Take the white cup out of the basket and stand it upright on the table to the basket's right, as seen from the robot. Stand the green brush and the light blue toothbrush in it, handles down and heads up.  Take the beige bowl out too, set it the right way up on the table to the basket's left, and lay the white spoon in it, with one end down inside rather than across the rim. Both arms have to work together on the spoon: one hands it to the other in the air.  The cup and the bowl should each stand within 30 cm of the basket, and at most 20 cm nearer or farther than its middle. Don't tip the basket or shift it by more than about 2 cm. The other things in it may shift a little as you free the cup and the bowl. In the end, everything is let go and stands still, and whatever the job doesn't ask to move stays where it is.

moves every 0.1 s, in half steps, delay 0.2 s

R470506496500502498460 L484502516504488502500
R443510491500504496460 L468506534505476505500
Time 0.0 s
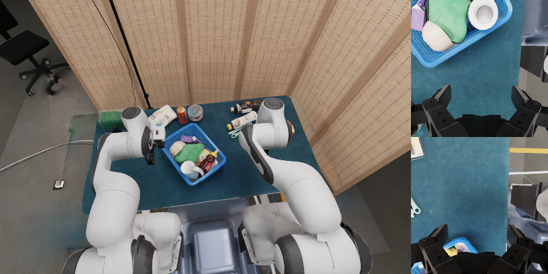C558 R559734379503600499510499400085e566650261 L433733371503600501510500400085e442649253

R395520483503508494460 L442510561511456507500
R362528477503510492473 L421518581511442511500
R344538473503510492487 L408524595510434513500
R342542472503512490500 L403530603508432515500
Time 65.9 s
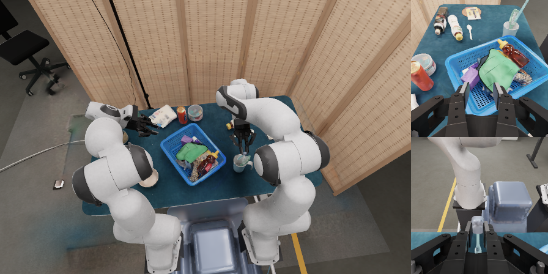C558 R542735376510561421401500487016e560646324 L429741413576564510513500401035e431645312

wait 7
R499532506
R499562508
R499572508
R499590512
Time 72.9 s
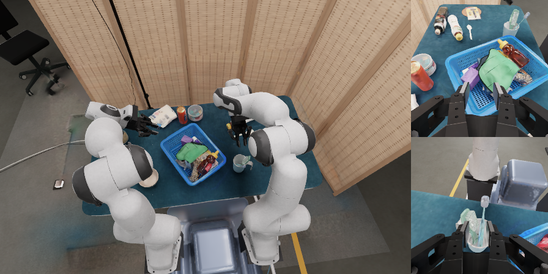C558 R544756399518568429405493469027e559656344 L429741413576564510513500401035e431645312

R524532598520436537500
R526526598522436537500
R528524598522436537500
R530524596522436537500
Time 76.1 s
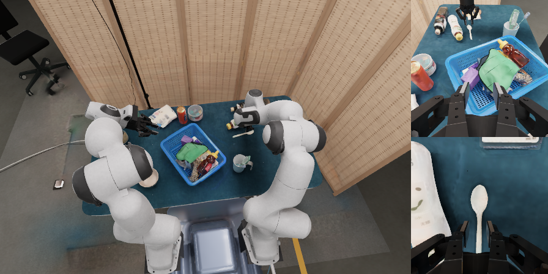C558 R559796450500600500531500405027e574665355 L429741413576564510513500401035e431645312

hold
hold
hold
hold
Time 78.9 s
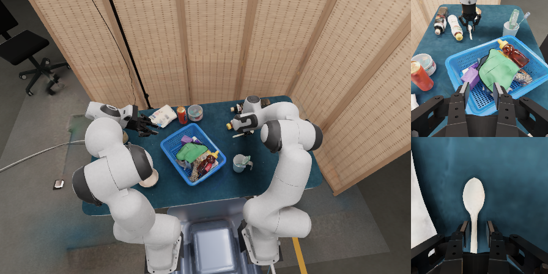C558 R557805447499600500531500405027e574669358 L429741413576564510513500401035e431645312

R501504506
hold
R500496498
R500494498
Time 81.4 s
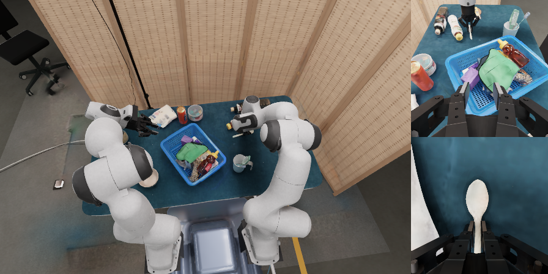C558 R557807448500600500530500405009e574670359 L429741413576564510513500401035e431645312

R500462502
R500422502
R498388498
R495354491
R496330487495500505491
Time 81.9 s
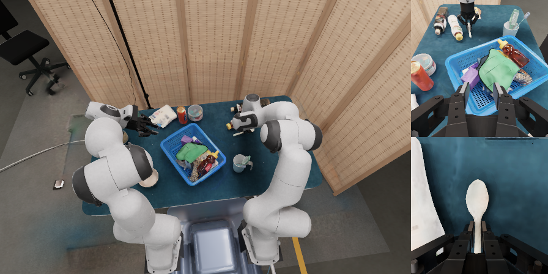C558 R558802450501600501530501405009e573667357 L429741413576564510513500401035e431645312

R494322485495502509491
R492322483494502513491
R453352470494504515491 L522502503
R414382459494506519491 L542506505
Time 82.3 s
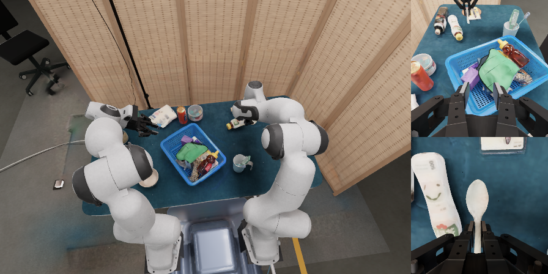C558 R557777450500600501527501404009e571658346 L429741413576564510513500401035e431645312

R371430448494504519491 L575510509
R347468437494506519491 L603516511
R337492429494508517491 L622522511
R334502425494508515491 L628522510498496504500
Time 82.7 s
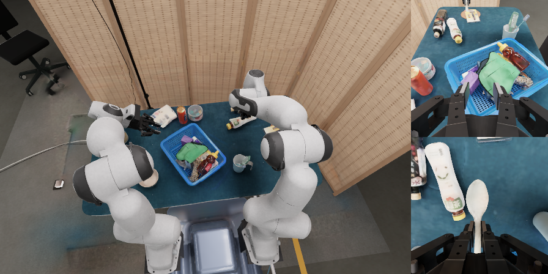C558 R548759446494600500524502403009e568651336 L433740414577563509512500401035e431645312

R337498429496508516491 L614516504498494504500
R339494434496510516491 L599510500498492504500
R341490436498510516491 L569504494498492502500
R342488438498510516491 L549498492498492502500
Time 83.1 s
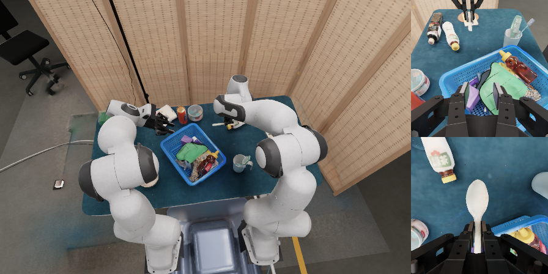C558 R523758435487599497520500402009e562648332 L450744417577563507509500400035e435645313

R358490444498510514491 L528496489500492502500
R375490452498508514491 L515494490500490504500
R407492466499508512491 L509492489500492504500
R432492477499506510491 L509492489500492504500
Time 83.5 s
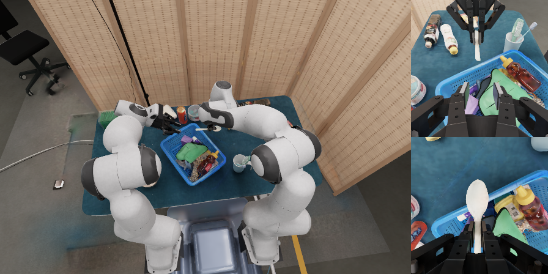C558 R497757424481598497515500401009e557647328 L459746418577563507509500400035e436645314

R461494489499504508491 L512492487500492502500
R478494497499502506491 L512492487500492502500
R486494500499502506491 L512492487500494502500
R488494501499502506491 L509492489
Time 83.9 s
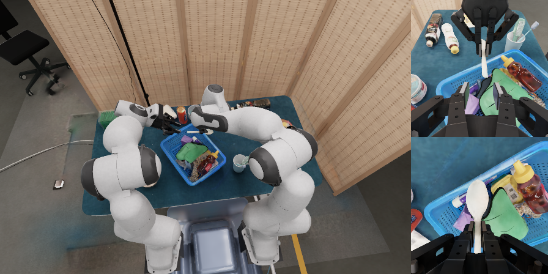C558 R488757420478598497514500401009e555647328 L459746418577564508510500401035e436645313

R488494501499502506491 L505494495
R488494501499502506491
R490494501 L498504502
R492496501 L496506503
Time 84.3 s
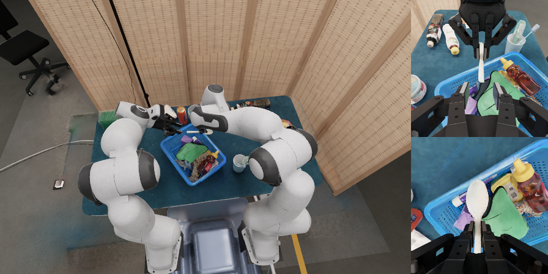C558 R488757420478597497513500401009e555647328 L460744417576564510513500401035e436644309

R496496501 L498506504
L498506504
L498506504
L498506504
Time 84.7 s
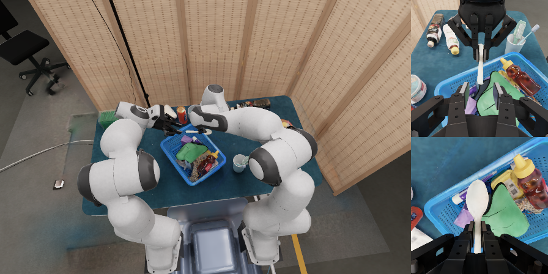C558 R486757420476597497512500401009e555647328 L460744416576564510513500401035e436644309

L498506504
L498506504
L498504504
L497502506
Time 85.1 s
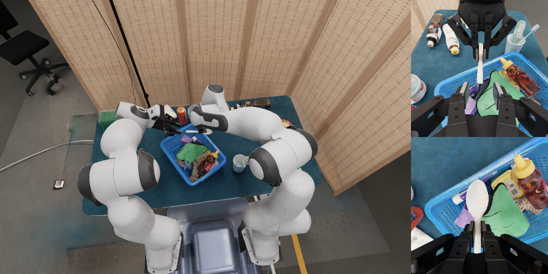C558 R487756420476597497512500401009e555647328 L460744416576564510513500401035e436644309

L497500506
L497498506
L497496506
L498498504
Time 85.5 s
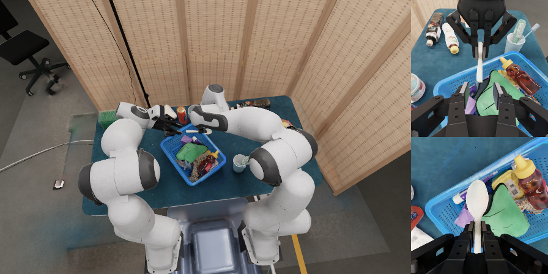C558 R487756420476597497512500401009e555647328 L460745416576564510513499401035e436644309

hold
hold
hold
hold
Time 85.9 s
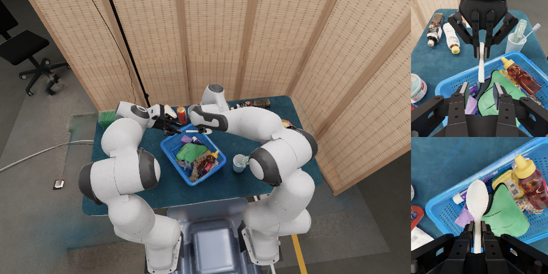C558 R487756421476597497512500401009e555647328 L460745417576564510513500401035e436644310

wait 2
L518514500
L536530502
L554544505
L567554508
L561550510
L550542506
L530524502
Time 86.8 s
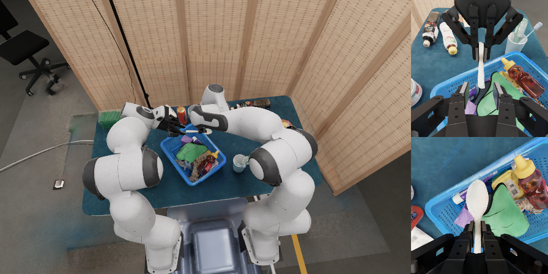C558 R487756420476597497513500401009e555647328 L466750418576564508511499401035e438645313

L514510502
L508500501
L506498501
L506498501
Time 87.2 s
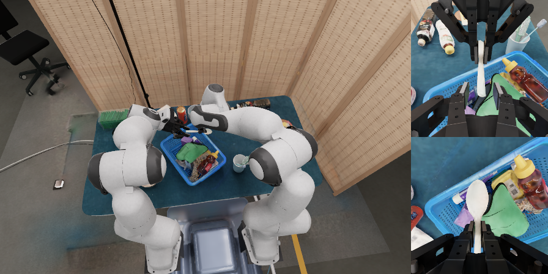C558 R487756420476597497513500401009e555647328 L470755418576565507510498401035e440646316

L506498501
L506498497
L507500495
L505500493
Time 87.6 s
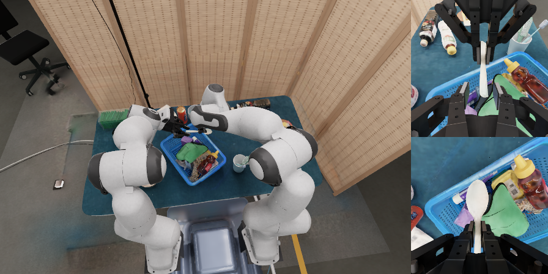C558 R487756420476597497513500401009e555647328 L470754419576564509512499401035e440646316

L503498492
L501494494
L499492496
L499492496
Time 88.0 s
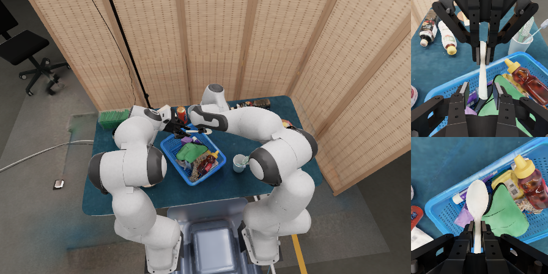C558 R487756420476597497513500401009e555647328 L471755419576564509512500401035e440646316

L498494498
hold
hold
hold
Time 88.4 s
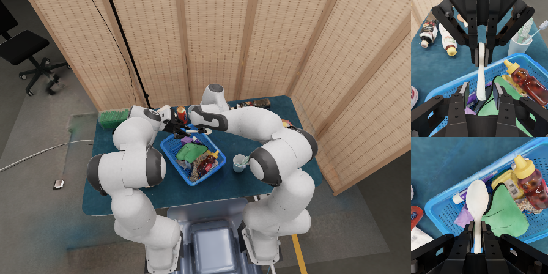C558 R487756420476597497513500401009e555647328 L471754418576564510513500401035e440646315

hold
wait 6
L500504502498500500465
L500504502498500500465
L500502502498500500467
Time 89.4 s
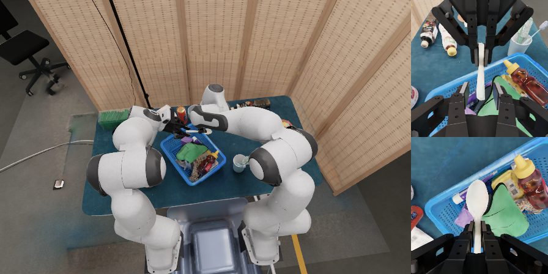C558 R487756420476597497513500401009e555647328 L471754418576564510513500401035e439646315

L500502502498500500482
L500502500498500500491
L500502500498500500491
L500502500498500500491
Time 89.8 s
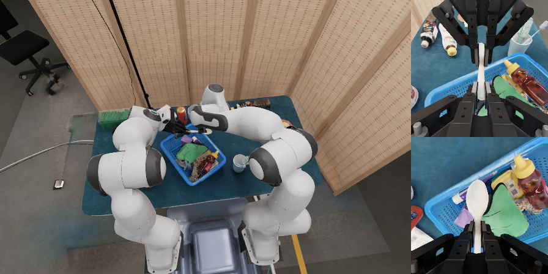C558 R487756420476597497513500401009e555647328 L471754418576564510513500401009e439646315

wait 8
R500500502500500500531
R500500502500500500531
R500500500500500500531
R500502498500500500519
R500504496500500500507 L500498504
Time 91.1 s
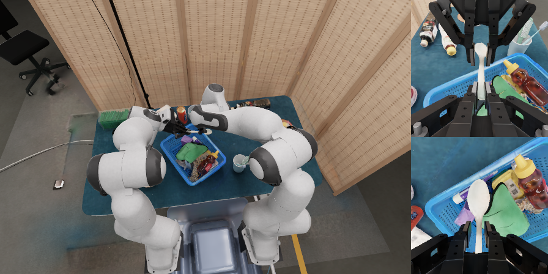C558 R486756421476597497513500401027e555647328 L471754418576564509513499401009e440646315

R501506494 L500496504
R501506494 L500496504
R501504494
R500504496
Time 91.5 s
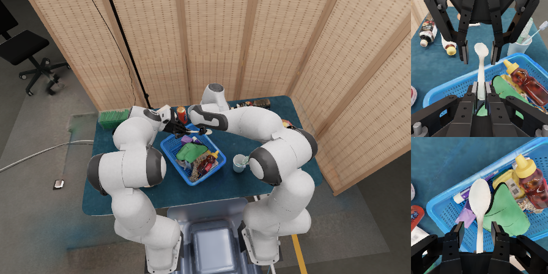C558 R486756421476597497512500401040e555647328 L471754418576564509513499401009e440646315

R500502496
hold
hold
hold
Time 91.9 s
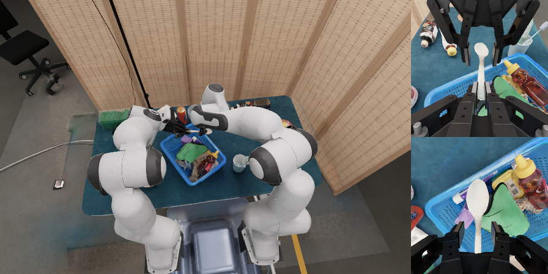C558 R486756421476597497512500401040e555647328 L471754419576564510513499401009e440646315

hold
R508468501
R516438502
R556410507
R596388510
R639392513 L467500494
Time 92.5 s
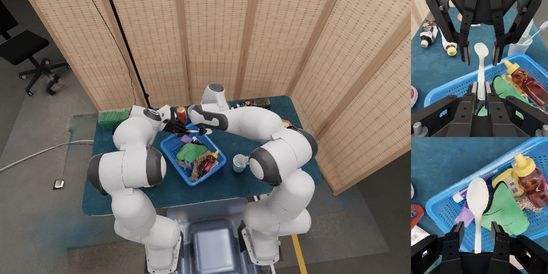C558 R486756421475597497512500401040e555647328 L471754419576564509513499401009e440646315

R664404512 L435500490
R654426509 L387500466501500504491
R635444503 L356498444501500506491
R595462496 L345494416503502508491
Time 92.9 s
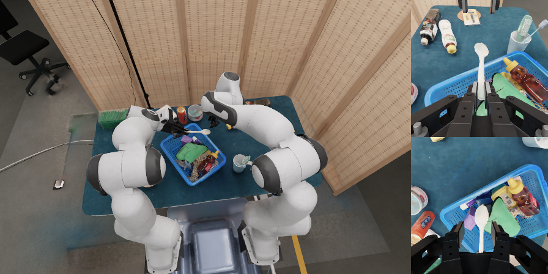C558 R505740425475597498513501401040e557644318 L467755418576565509513498401009e439646315

R565474492 L350488395503502508491
R536482488 L362484380505500509491
R518484486 L373480371507500509491
R510486485 L377480370507500509491
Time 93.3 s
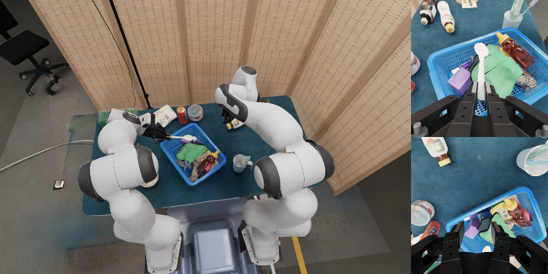C558 R519736427475597498512501401040e559643314 L442756409572569507513497401009e434645312

R510486485 L379482370507502509491
R510486485 L381484374507502511491
R510486485 L380488376507502511491
R509486489 L382492381507502511491
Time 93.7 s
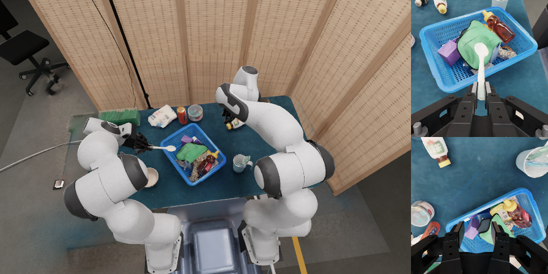C558 R520736426475597498512501401040e559643314 L419755392567574507514497401009e429643301

R509490493 L384498383507502511491
R506496497 L402538397506502513491
L420578414506504513491
R500504498 L460608445504504513491
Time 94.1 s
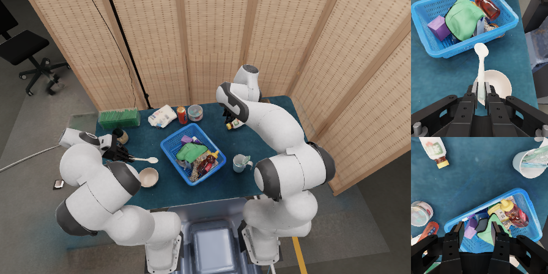C558 R521734425475597497513500401040e558643313 L400754377562578506514497401009e427642294

R500506500 L485630472502506512491
R498504500 L503616488501506510491
L510596501503504506491
L513560510506502503491
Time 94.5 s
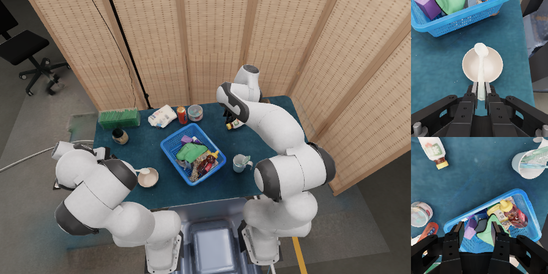C558 R521734425476597497513500401040e558642312 L388767365556582507514498401009e425643296

L514534514508500501491
L514516516510500501491
L512506516510500501491
L512506516510498501491
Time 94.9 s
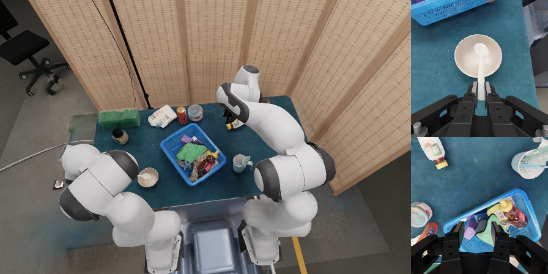C558 R521734424476597497512500401040e558642312 L388776364555584503513496401009e424644304

L512504516510498501491
L515506512508500501491
L513504506
L510502501
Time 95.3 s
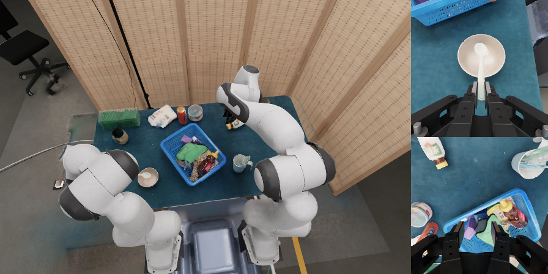C558 R521734424476597497512500401040e558642312 L388776365554584505513498401009e424644304

L506498499
L502496498
L502494500
L500494500
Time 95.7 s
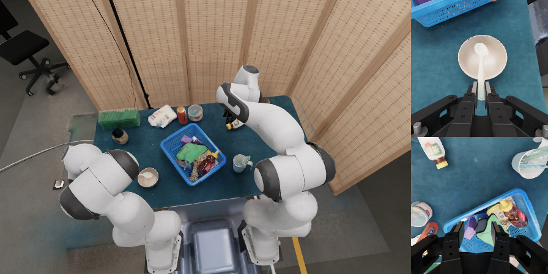C558 R521734424476597497513500401040e558642312 L390777366554584506512499401009e424644304

L500496500
hold
hold
hold
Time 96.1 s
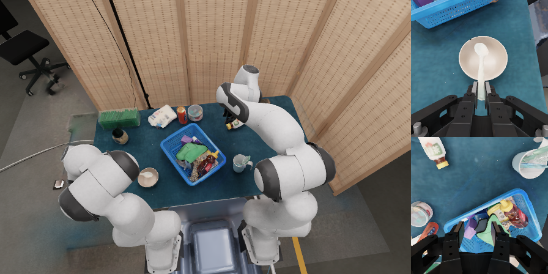C558 R521734425476597497513500401040e558642312 L390776366554584507512500401009e424644304

hold
L498514498
L497528496
L497548496
L497568494
L493572493
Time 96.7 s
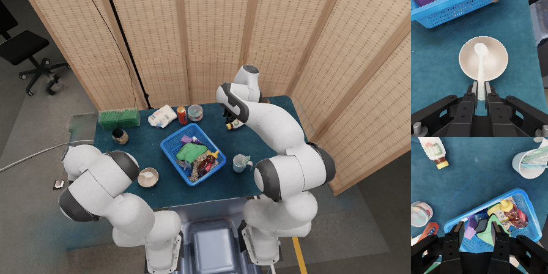C558 R521734425476597497513500401040e558642312 L390777366554584508513501401009e424644304

L491570493
L490556497
L492542501
L491528505
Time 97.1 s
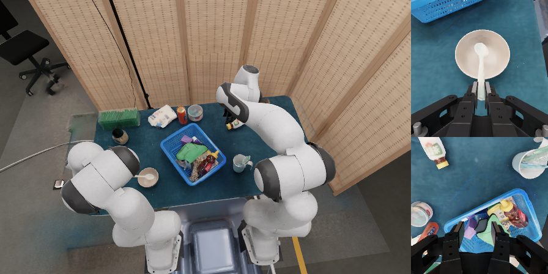C558 R521734425476597497513500401040e558642312 L391785365554583509514502401009e423646309

L489518507
L489512507
L489512507
L489512507
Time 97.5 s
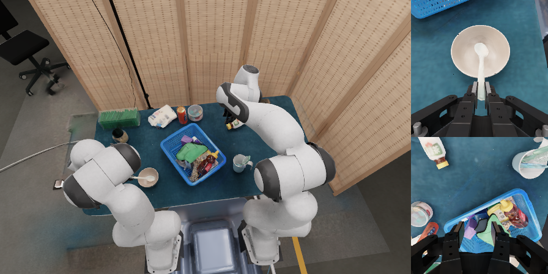C558 R521734425476597497513500401040e558642312 L391787364554584508514501401009e423647312

L489512507
L489510505
L492506503
L496502501
hold
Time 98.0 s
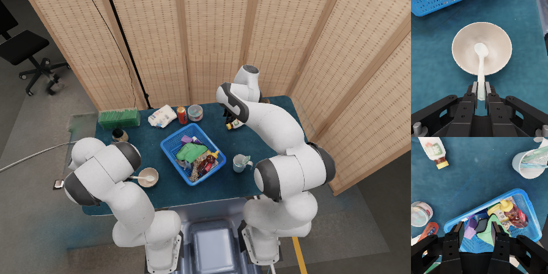C558 R521734425476597497513500401040e558642312 L390789365554584507513500401009e423647314

L504494499
L506492499
L504492499
L504492500
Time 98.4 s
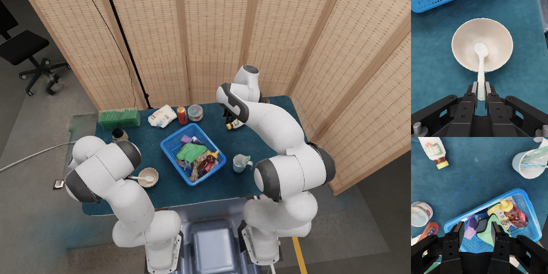C558 R521734425476597497513500401040e558642312 L389790365554584506513499401009e422648316

L502494500
L502494500
L502494500
L502494500
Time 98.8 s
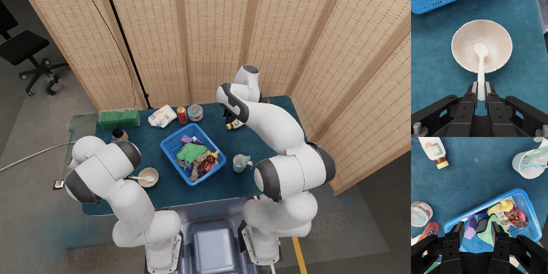C558 R521734425476597497513500401040e558643312 L389790365554584506513499401009e422648316

L502494500502498500531
L502496500502498500531
L502498498502498500531
L502500496500500500519
L505502495500500500507
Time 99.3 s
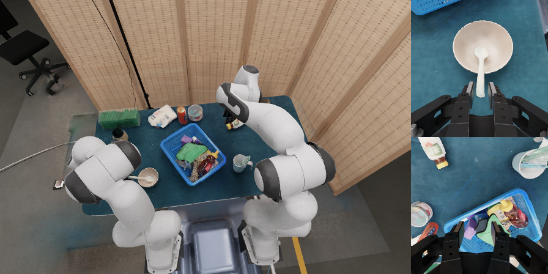C558 R521734425476597497513500401040e558643312 L389789366554584507513500401028e422648316

L505502495
L505502495
L502502496
hold
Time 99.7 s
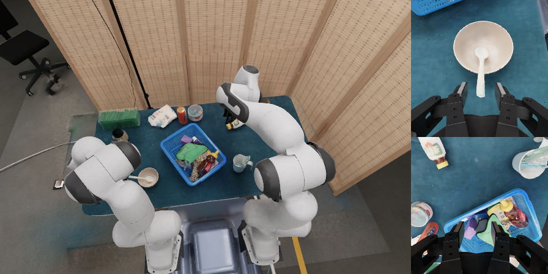C558 R521734425476597497513500401040e558643312 L389789365554584507513500401040e422648315

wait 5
L484472498
L468444496
L455394492
L445352489
